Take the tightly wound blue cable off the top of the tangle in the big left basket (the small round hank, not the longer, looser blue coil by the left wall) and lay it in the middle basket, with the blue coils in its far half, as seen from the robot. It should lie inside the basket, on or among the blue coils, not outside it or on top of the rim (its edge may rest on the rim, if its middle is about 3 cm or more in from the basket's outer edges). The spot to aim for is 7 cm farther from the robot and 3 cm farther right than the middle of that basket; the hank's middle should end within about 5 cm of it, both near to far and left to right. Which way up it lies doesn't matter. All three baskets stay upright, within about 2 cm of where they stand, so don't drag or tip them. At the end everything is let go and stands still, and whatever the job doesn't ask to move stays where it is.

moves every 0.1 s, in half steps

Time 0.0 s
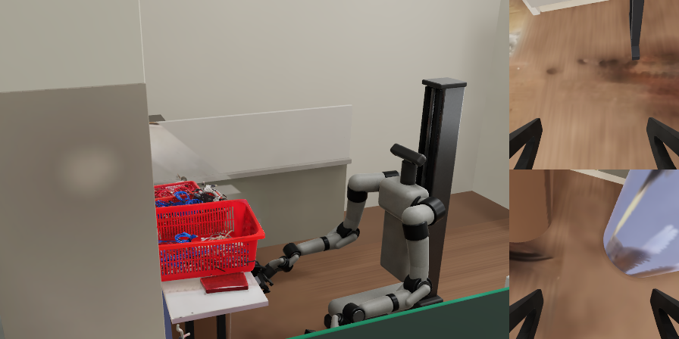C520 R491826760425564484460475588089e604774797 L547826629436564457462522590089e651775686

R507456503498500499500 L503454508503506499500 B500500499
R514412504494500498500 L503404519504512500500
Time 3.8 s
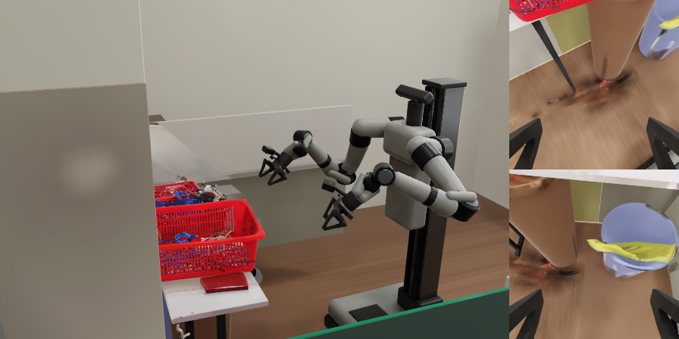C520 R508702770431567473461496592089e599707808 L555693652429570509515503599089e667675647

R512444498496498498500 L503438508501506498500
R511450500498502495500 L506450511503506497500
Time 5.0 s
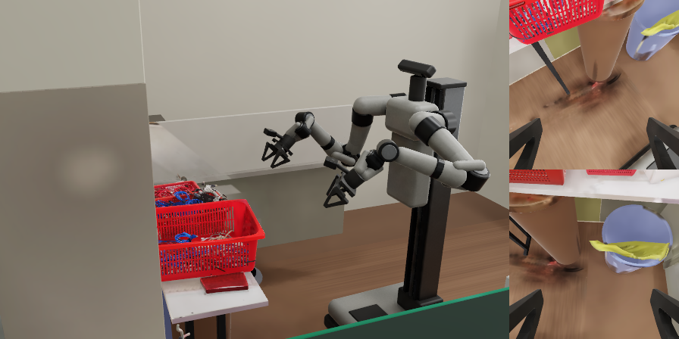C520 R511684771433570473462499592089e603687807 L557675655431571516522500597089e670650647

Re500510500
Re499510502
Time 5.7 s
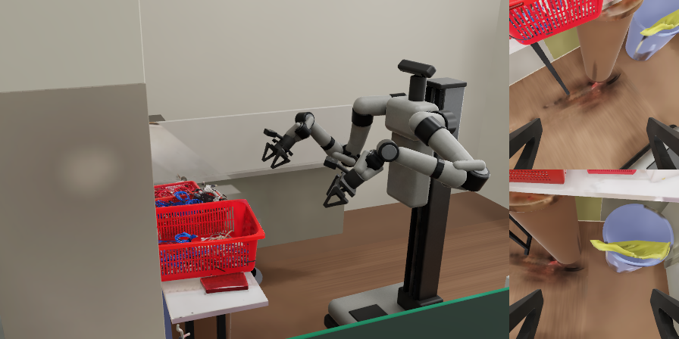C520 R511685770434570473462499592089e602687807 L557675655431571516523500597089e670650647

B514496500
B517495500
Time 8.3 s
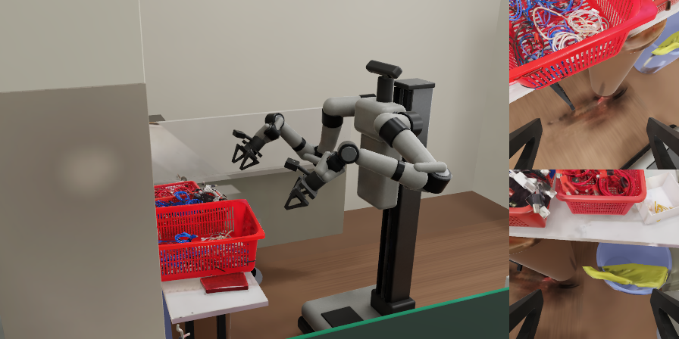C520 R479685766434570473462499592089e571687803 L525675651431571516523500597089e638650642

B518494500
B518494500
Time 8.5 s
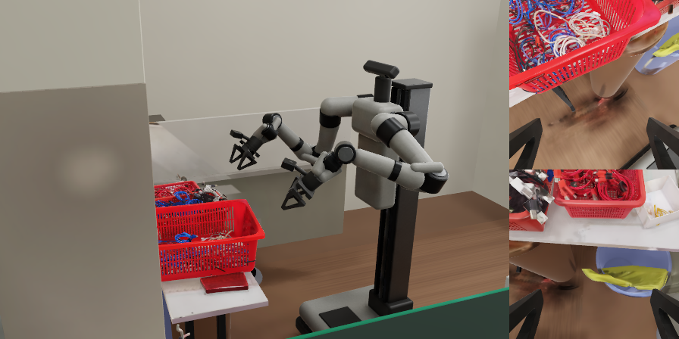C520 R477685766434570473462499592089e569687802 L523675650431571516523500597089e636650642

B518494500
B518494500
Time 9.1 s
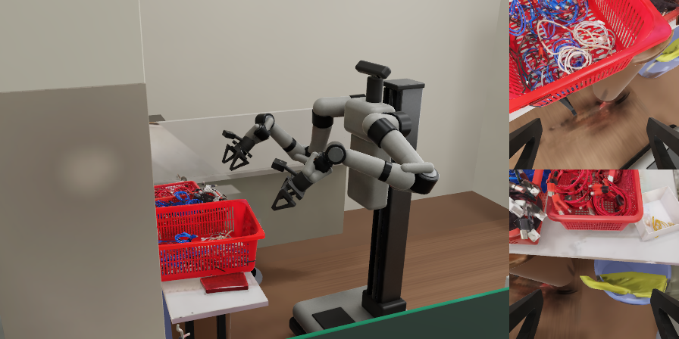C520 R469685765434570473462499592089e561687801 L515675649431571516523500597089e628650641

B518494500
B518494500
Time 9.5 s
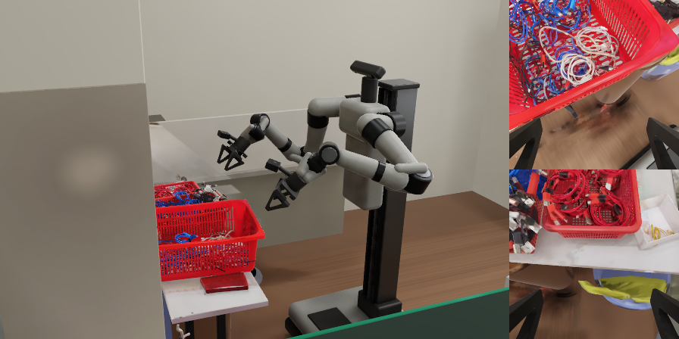C520 R464685764434570473462499592089e556687801 L510675649431571516523500597089e623650640

B518494500
B518494500
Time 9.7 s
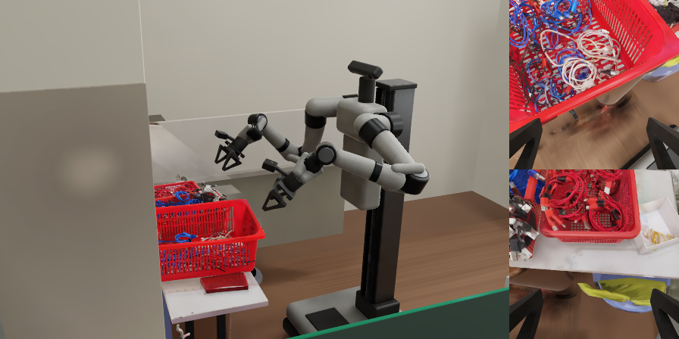C520 R463685764434570473462499592089e554687800 L508675648431571516523500597089e621650640

B518494500
B518494500
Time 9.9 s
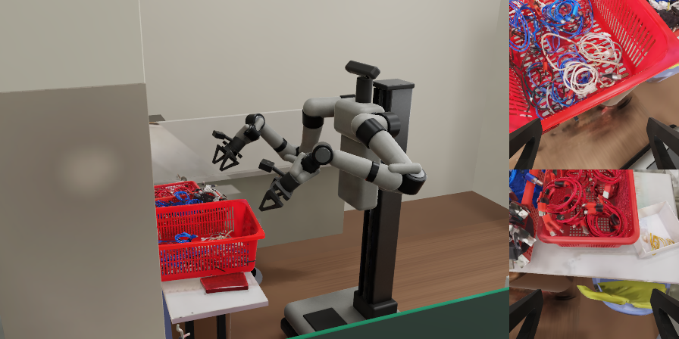C520 R459685764434570473462499592089e551687800 L505675648431571516523500597089e618650640

B518494500
B518493500
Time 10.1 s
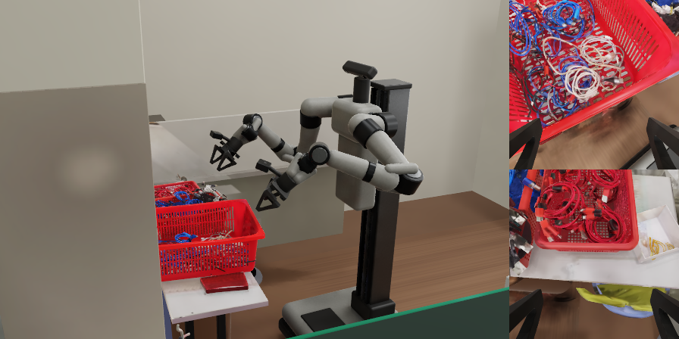C520 R458685763434570473462499592089e549687800 L503675648431571516523500597089e616650639

B518493499
B518494500
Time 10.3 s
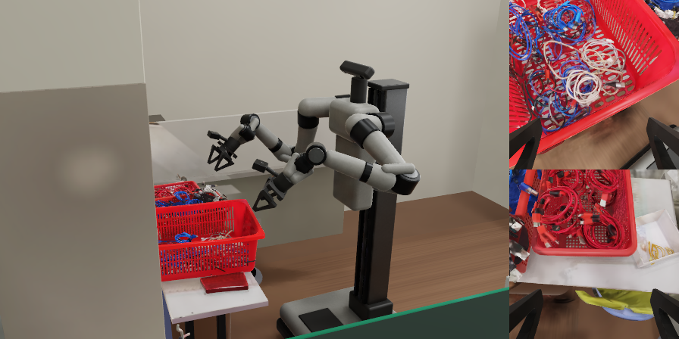C520 R454685763434570473462499592089e546687799 L500675647431571516523500597089e613650639

B518494500
B518494500
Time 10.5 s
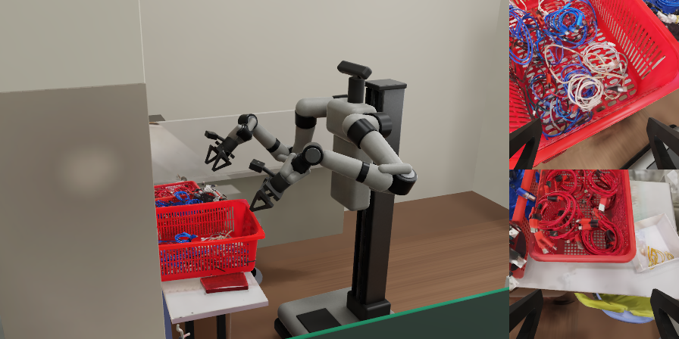C520 R452685763434570473462499592089e543687799 L498675647431571516523500597089e611650639

B518494500
B518494500
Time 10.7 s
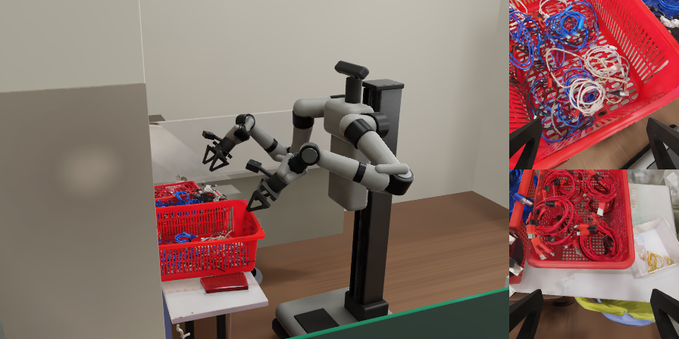C520 R450685762434570473462499592089e542687799 L496675647431571516523500597089e609650639

B518494500
B518494500
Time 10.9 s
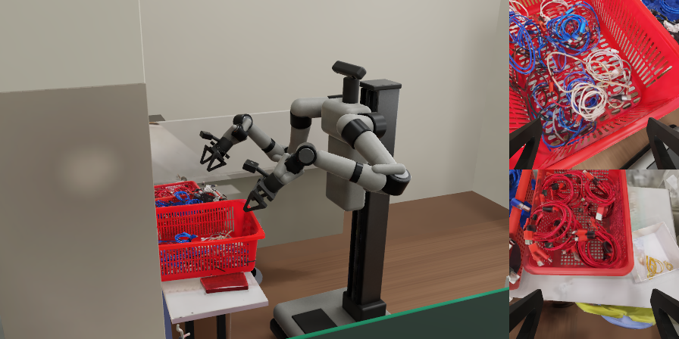C520 R447685762434570473462499592089e538687799 L493675646431571516523500597089e606650638

B518494500
B518494500
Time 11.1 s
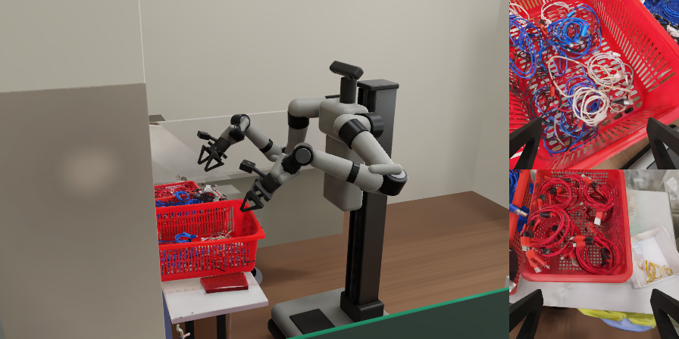C520 R444685762434570473462499592089e536687798 L490675646431571516523500597089e603650638

B518494500
B518494500
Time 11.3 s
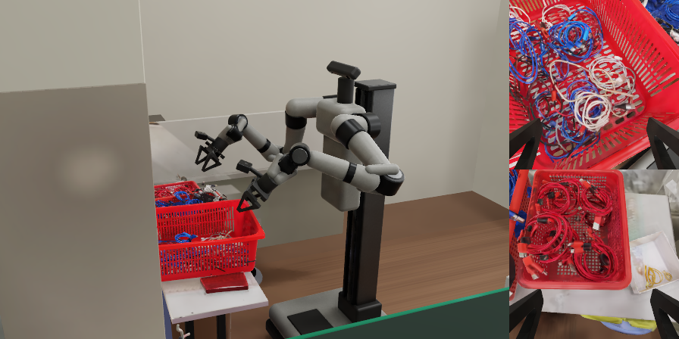C520 R442685761434570473462499592089e534687798 L488675646431571516523500597089e601650638

B518494500
B518494500
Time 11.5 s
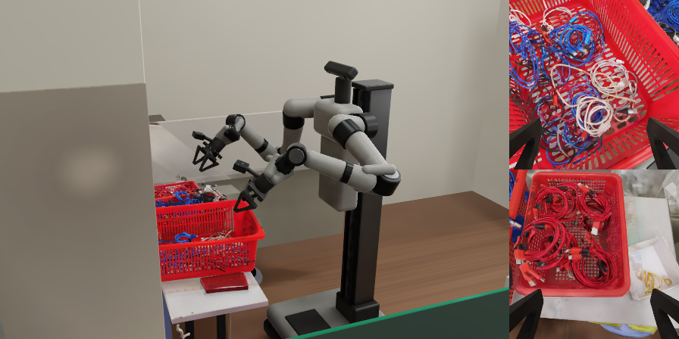C520 R439685761434570473462499592089e531687798 L485675646431571516523500597089e598650637

B519494500
B519494500
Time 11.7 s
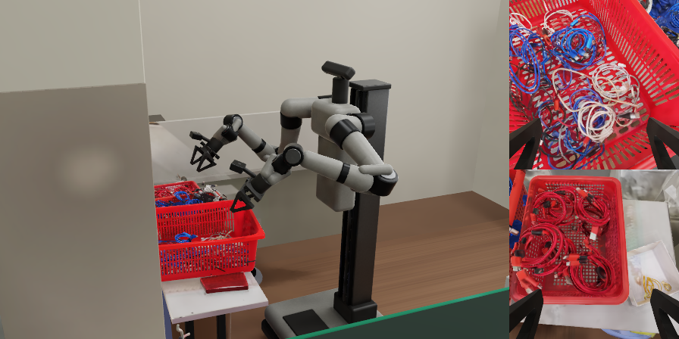C520 R437685761434570473462499592089e528687797 L483675645431571516523500597089e596650637

B518494500
B518494500
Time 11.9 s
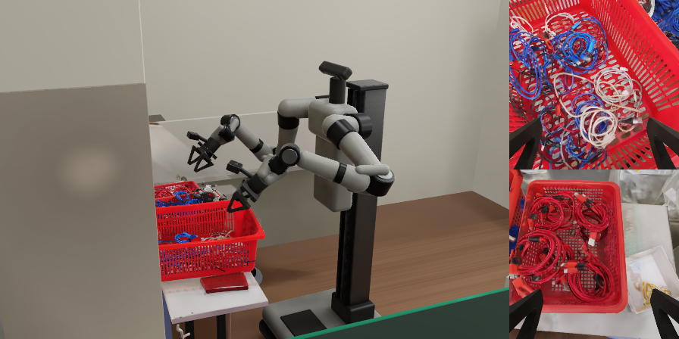C520 R434685760434570473462499592089e526687797 L480675645431571516523500597089e593650636

B518494500
B518494500
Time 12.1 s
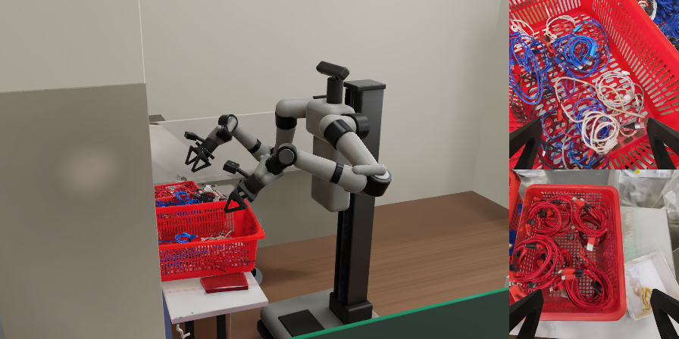C520 R432685760434570473462499592089e523687797 L478675644431571516523500597089e591650636

B518494500
B518494500
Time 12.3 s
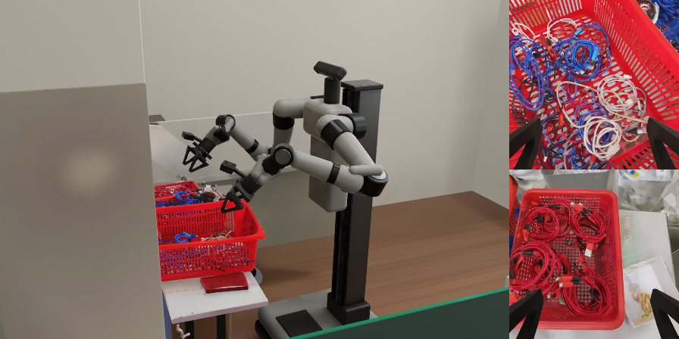C520 R430685760434570473462499592089e522687796 L476675644431571516523500597089e589650636

B518494500
B518494500
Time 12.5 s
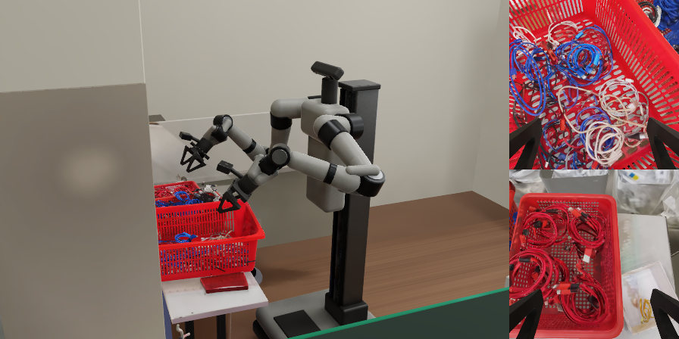C520 R427685759434570473462499592089e518687796 L473675644431571516523500597089e586650636

B518494500
B518494500
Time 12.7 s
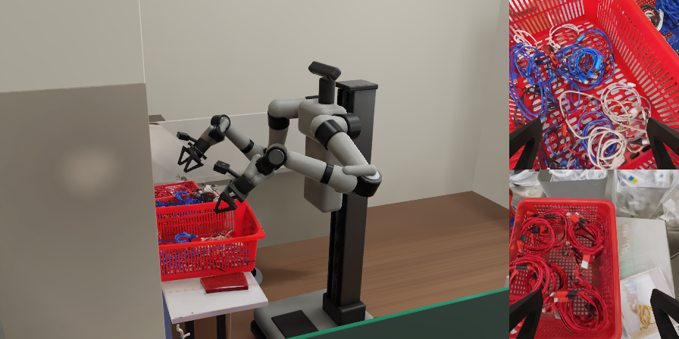C520 R424685759434570473462499592089e516687796 L470675643431571516523500597089e583650635

B518494500
B518494500
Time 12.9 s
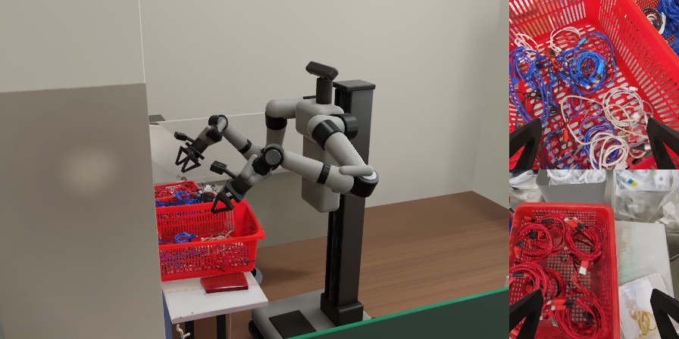C520 R422685759434570473462499592089e513687795 L468675643431571516523500597089e581650635

B518494500
B514495500
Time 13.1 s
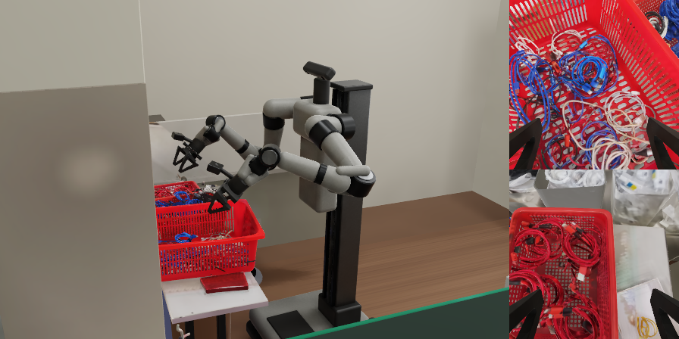C520 R419685758434570473462499592089e511687795 L465675643431571516523500597089e578650635

B509496500
B504498500
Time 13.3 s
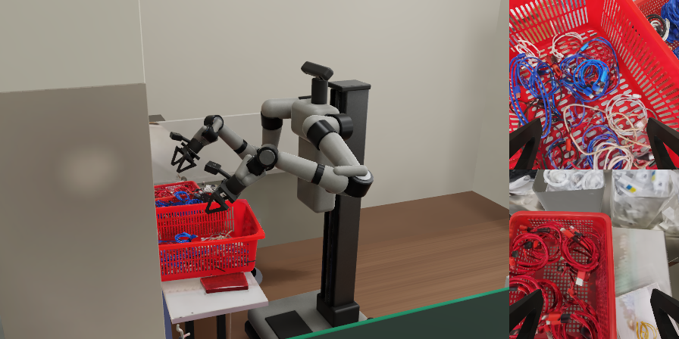C520 R418685758434570473462499592089e510687795 L464675643431571516523500597089e577650634

hold
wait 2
L480508500498506495500
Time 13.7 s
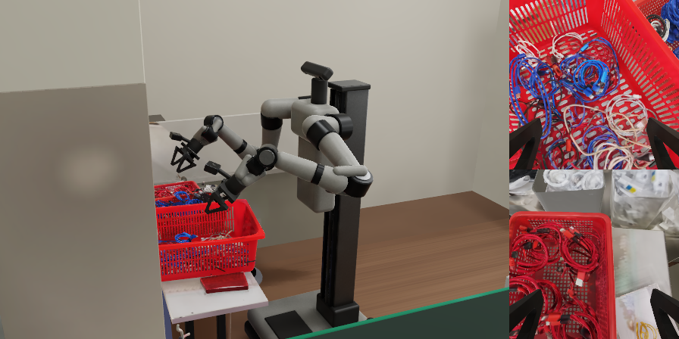C520 R418685758434570473462499592089e510687795 L463676643432572517524500597089e576649634

L460518503497514492500
L445516497494518493500
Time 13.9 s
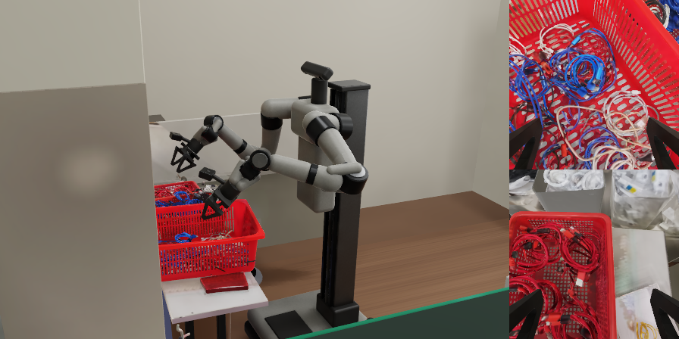C520 R418685758434570473462499592089e509687795 L460681644437575520530499595089e572646634

L437514500492522492500
L448510504494518493500
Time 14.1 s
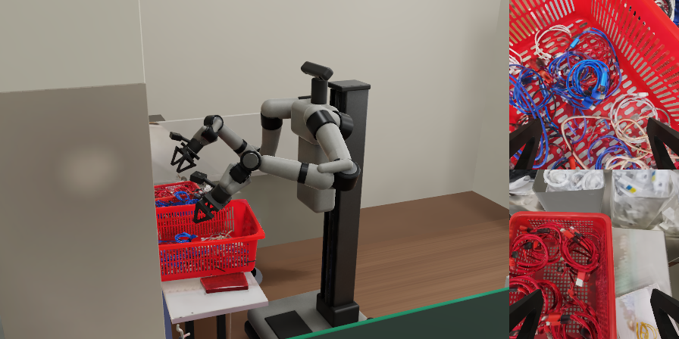C520 R418685758434570473462499592089e509687795 L455685644442578523537500593089e565644634

L453514504495516496500
L457526504496518494500
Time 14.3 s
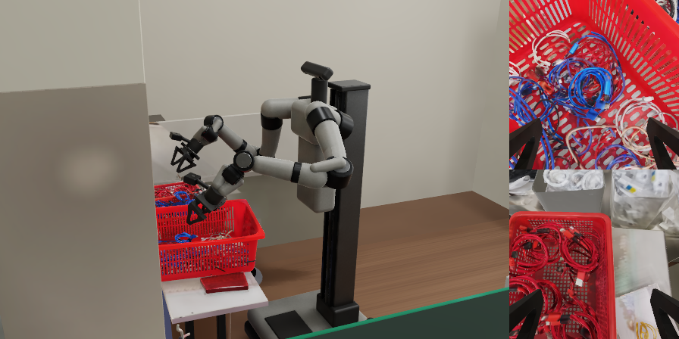C520 R418685758434570473462499592089e510687795 L450687644445580525542501591089e561642634

L464532504497516492500
L476514505497510497500
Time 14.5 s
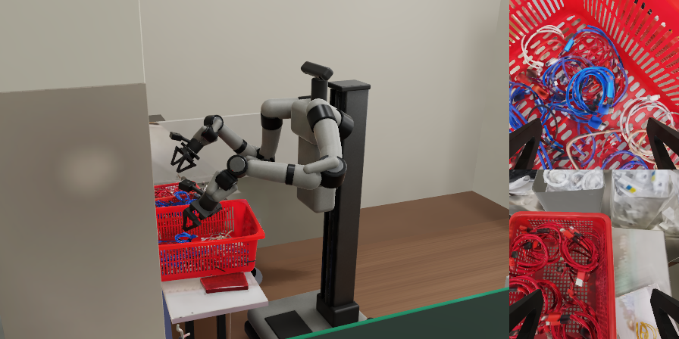C520 R418685758434570473462499592089e510687795 L448691644449582527546500589089e557642635

L482506506498508499500
L487514501497510497500
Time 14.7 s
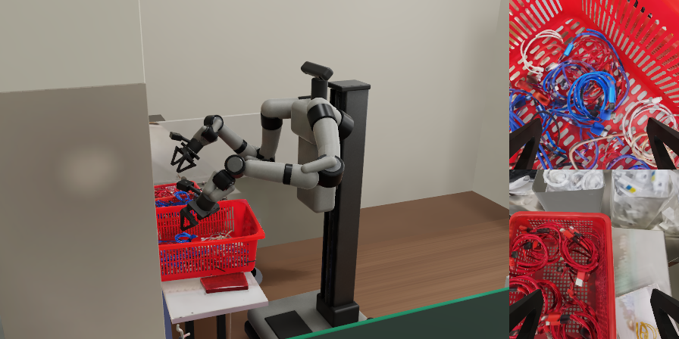C520 R418685758434570473462499592089e510687795 L446692644450582528549501587089e555642636

L490522502498508495500
L490518502499506497500
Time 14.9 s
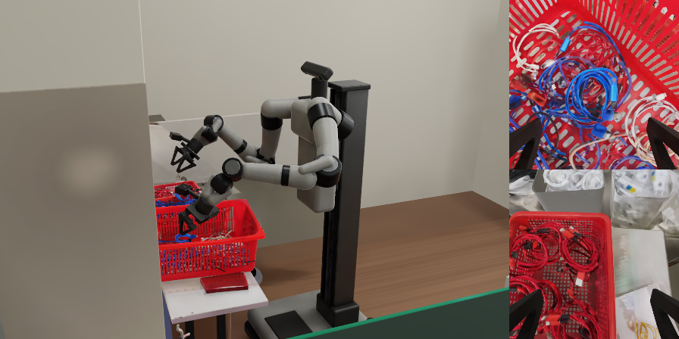C520 R418685758434570473462499592089e510687795 L446695644453583528551500586089e553642636

L490510504500506500500
L490508502498506499500
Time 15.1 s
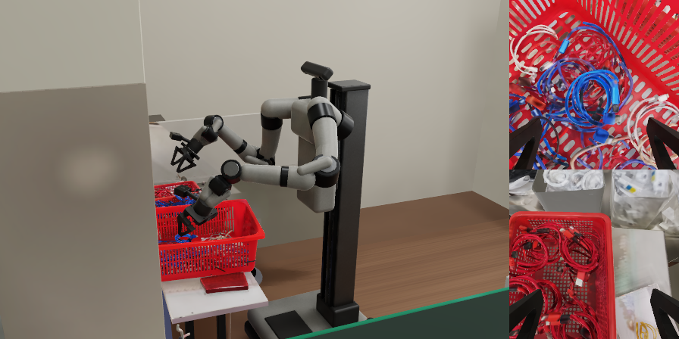C520 R418685758434570473462499592089e510687795 L445697644454584529553500585089e552642637

L492510503499506497500
L492508503499506497500
